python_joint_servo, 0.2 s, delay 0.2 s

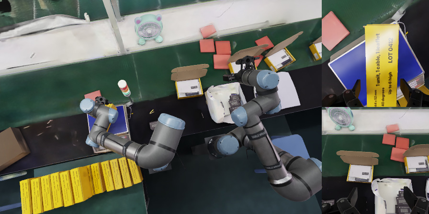R joints -72 -53 -112 -77 82 15, 373 -281 517, 48 1 -88, 1 -100 -1, 87. L joints -33 -91 -119 -60 90 88, 357 523 230, 0 0 -100, -52 -86 0, 78. Camera 30 210 1485, 24 -6 -97, -21 -98 1
right.servo_j([-1.262, -0.930, -1.956, -1.344, 1.438, 0.255])
right.gripper.move(0.087)
left.servo_j([-0.576, -1.586, -2.069, -1.054, 1.573, 1.530])
left.gripper.move(0.078)

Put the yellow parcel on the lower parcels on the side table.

right.gripper.move(0.088)
left.servo_j([-0.579, -1.601, -2.083, -1.025, 1.573, 1.528])
